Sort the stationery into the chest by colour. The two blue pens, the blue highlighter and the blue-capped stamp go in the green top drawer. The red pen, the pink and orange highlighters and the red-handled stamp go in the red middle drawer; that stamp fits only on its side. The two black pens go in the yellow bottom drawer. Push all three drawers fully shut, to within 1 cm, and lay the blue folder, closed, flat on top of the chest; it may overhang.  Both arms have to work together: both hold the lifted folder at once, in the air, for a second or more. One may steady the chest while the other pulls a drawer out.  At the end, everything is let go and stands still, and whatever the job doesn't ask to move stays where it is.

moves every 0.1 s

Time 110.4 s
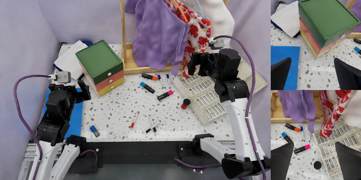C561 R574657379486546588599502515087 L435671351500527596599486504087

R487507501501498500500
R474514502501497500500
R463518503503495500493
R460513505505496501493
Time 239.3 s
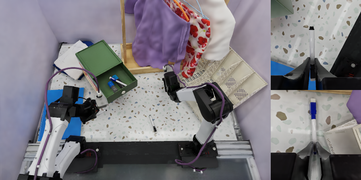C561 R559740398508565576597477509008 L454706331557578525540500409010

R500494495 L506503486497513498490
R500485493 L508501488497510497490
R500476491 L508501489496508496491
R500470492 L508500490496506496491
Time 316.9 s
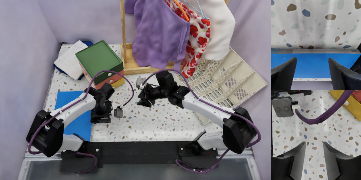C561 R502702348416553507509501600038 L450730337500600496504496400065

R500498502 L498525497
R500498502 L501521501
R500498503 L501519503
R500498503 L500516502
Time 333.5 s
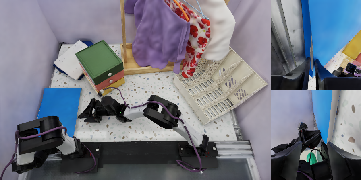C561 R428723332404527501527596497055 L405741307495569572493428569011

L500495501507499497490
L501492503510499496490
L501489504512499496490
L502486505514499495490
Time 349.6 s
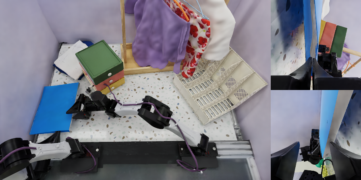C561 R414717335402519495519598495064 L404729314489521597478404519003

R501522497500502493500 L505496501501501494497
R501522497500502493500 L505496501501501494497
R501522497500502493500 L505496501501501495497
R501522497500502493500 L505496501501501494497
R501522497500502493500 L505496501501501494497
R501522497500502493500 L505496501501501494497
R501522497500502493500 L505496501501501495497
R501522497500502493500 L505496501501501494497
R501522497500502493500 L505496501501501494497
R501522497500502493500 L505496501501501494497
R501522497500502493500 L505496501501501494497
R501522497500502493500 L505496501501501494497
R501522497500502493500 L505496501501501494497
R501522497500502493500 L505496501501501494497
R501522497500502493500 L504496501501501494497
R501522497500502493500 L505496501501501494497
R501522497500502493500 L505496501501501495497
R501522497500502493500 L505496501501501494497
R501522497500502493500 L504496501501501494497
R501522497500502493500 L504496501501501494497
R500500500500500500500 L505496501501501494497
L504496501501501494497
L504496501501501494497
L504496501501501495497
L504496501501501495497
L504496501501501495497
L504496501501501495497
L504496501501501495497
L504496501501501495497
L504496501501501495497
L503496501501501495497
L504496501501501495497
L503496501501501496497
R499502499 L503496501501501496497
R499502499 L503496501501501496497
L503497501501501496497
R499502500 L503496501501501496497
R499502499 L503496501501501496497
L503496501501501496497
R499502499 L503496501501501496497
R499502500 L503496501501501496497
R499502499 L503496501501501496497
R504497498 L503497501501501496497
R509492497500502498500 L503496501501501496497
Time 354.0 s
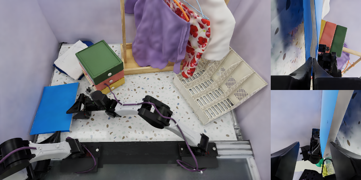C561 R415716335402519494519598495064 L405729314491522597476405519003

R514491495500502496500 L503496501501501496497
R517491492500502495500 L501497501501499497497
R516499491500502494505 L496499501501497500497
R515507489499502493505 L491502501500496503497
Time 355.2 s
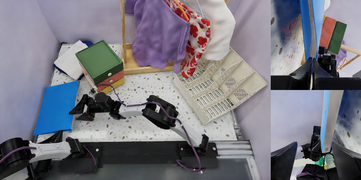C561 R420714333402521498521598495073 L407728315495521598472406519003

R502529496499499495500 L495501500500497502497
R502531496499499494500 L497500500
R502531496499499494500
R502530496499499494500
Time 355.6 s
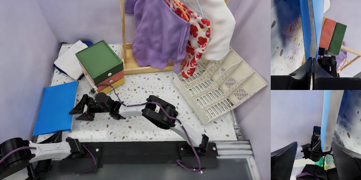C561 R420714333402520498520598495073 L407728315494521597472406519003

R502529496499499494500
R502528496499499495500
R502526496499499495500
R502518496500499496500
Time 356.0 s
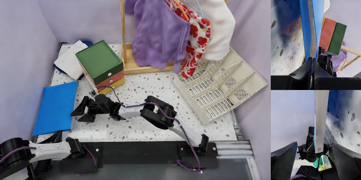C561 R420719333403523498523597494073 L407728315494521597472406519003

R502508497
R502502499
hold
hold
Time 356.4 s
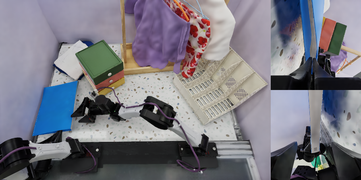C561 R420722332403525497525597495073 L407728315494521597472406519003

hold
hold
R501498501
R501498501
R500497501
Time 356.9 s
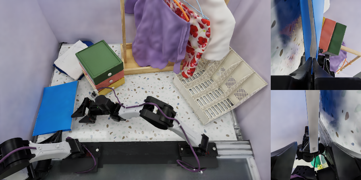C561 R421723332403526497526596494073 L407728315493521597472406519003

R500496501
R500495501
R500495501
R500495501
R500495501 L503499501
R500495501 L506498502
R500495501 L509498503
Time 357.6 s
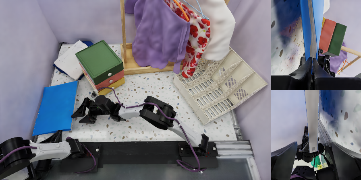C561 R421723332403526497526596494073 L407728315492522597473406519003

R500495501 L511498503
R500496501 L512498503
R499495501 L514497502
R499495501 L512497502501503498497
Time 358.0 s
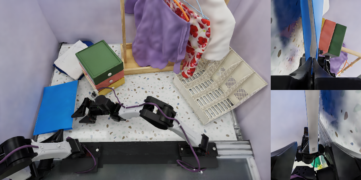C561 R421723332403526497526596494073 L408728316490521597473405518003

R499496501 L511498501501503498497
R497496502 L510498500501504498497
R494497503 L510498500501504498497
R492498504 L510498500501504498497
R489498504 L510498500501504498497
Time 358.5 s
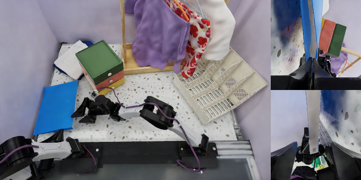C561 R420722332403526497526596494073 L408728316490521597474405518003

R487500505 L510498500501504497497
R487506505 L509498500501504497497
R488514505 L509498501501503496497
R489522505498501497500 L508498501500503496497
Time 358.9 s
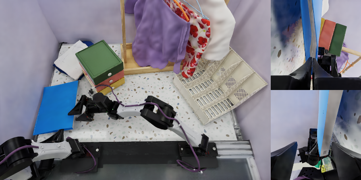C561 R418717333403523497524597495073 L408728316489521597475405518003

R490523504 L508498501500504496497
R491522504 L508498501500504495497
R492521505 L508497501500503495497
R492521505 L508497501500503495497
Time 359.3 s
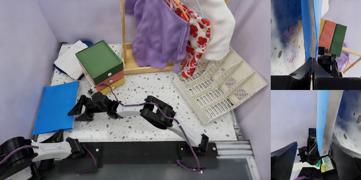C561 R417717333403524495525597495073 L408728316489521597476404517003

R492521505 L508497501500503495497
R492521505 L507498500500503495497
R492521505 L507498500500503496497
R492521505 L507498500500503496497
R492521505 L507498500500503496497
R492521505 L506498500500503496497
R492521505 L506498500500503496497
R492521505 L506498500500503496497
R492521505 L506498500500503496497
R492521505 L506498500500503496497
R492521505 L506498500500503496497
R492521505 L506498500500502496497
R492521505 L507498500500503496497
R492521505 L507498500500503496497
R492521505 L506498500500503496497
R500500500500500500500 L500500500500500500497
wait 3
R499502500
R499503500
R499503500
R499502500
R500503500
R500502500
R499502500
R500502500
R500502500
R500502500
R499502500
R500502500
R500502500
R500502500
R500502500
R500502500
R500502500
R500502500
hold
hold
L498500500500501499497
L496500500
L495500500499502498497
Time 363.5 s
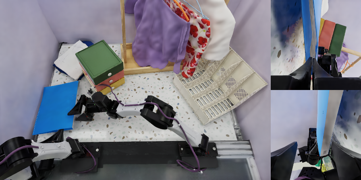C561 R417717333403524495525597495073 L408728316489521597475405517003

L494500501499502497497
R499507500 L495500501500502497497
R499512499 L495500500
R500514499 L496500500
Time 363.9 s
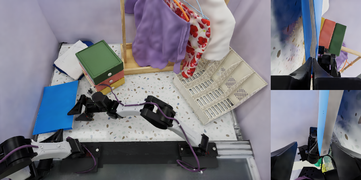C561 R417717333403523495523597495073 L408728316491521597474405518003

R500517500499501499500 L496500500
R500520500 L496500500
R500522500499502497500 L497500500
R500522500499502497500 L497499501
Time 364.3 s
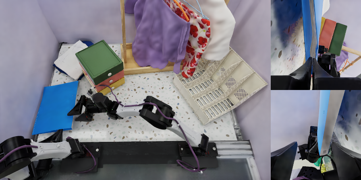C561 R417717332402521495521598496073 L407728316492521597474405519003

R501523501499502496500 L498498501
R501525501499503496500 L499498501
R501525501498503495500 L499498501
R501525501498503495500 L499498501
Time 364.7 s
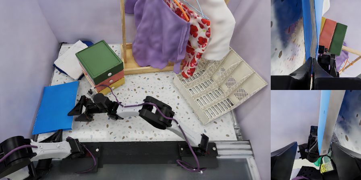C561 R417717332402519495519598496073 L407728316492521597474405519003

R500525501498503494500 L499498501
R501525502498503494500 L499498501
R501524502498503494500 L499498501
R501525501498503494500 L499498501
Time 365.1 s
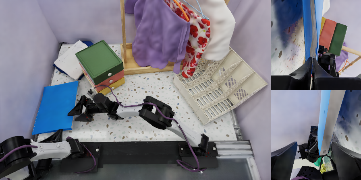C561 R417717332402519495519598496073 L407728316492522597474405519003

R500525501498503494500 L500498501
R500525501498503494500
R501525502498503493500
R501525501498503493500 L498499500
R501525502498503493500 L498499500
R501525502498503493500
R501525501498503493500
R501525501498503493500
R501525501498503493500
R501525502498503493500
R501525502498503493500
R501525501498503493500
R501525501498503493500
R501525501498503493500
R501525501498503493500
R500500500500500500500 L500500500
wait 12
R503501500500500499500 L496500500
R505500500499501498500 L493501499
R506501500499501496500 L491501499
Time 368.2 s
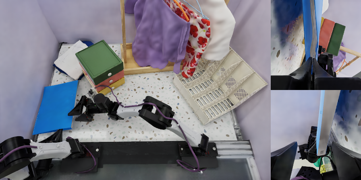C561 R417718333402520496520598496073 L408727317493520598469406517003

R507500500498501495500 L488502499
R505496499499500496500 L486508497496500508497
R503494498 L485511496495500510497
R502493497 L487512496495500511497
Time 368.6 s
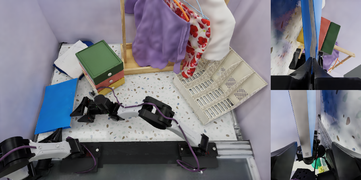C561 R419723333403524498524597494073 L408725317494518598463408514003

R501491497 L487512496495500512497
R501493496 L487513496495500513497
R501496496499498500500 L487513496495500513497
R501499496 L488513496495500513497
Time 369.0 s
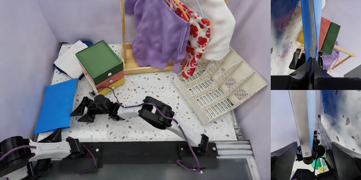C561 R419723334403524499524597494073 L407725317495518598464408515003

R501499496 L490512496496500512497
R501499495 L492511497496499511497
R501498495 L494509497497499509497
R501498495 L495507498497499507497
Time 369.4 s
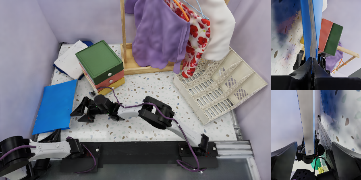C561 R419723334403525499525597494073 L406726316494520598468407517003

R501498495 L496506499498499506497
R501498495 L496504499499499504497
R501498496 L497502500
R500497496
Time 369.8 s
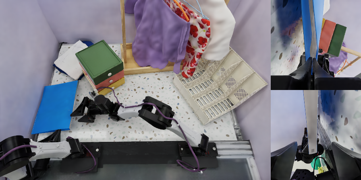C561 R419724334403525499525597494073 L405728316493522597473406519003

R500496497
R500496497
R500497498
R500496499
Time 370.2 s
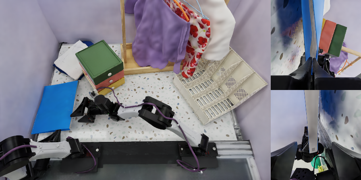C561 R419723333403525498525597494073 L405728316493522597473406520003

R500497499
R500497500
R500497500
R500497500
R500497501
R500497500
R500497501
R500497500
R500497501
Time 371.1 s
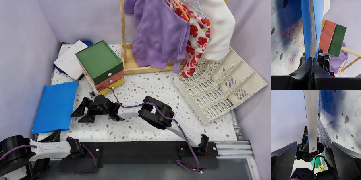C561 R419723333403525497525597494073 L404728316493522597473406519003

R500498501
R500498501
R500498500
R500498500
R500498500 L505499500
R500498500 L509498500
R500498501 L513498500
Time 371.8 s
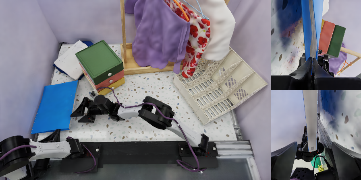C561 R419723332403525497525597494073 L404728316492521597473405518003

R500498501 L517497501
R500498501 L520497501
R499497500 L520498501499503500497
R499497500 L519498501498504500497
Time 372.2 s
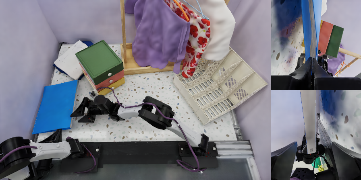C561 R419724332403525497525597494073 L406727317489519597472405516003

R499497500 L521498501498505500497
R500498501 L522498500497505500497
R500498501 L523499500497505500497
R499498501 L521499500497506500497
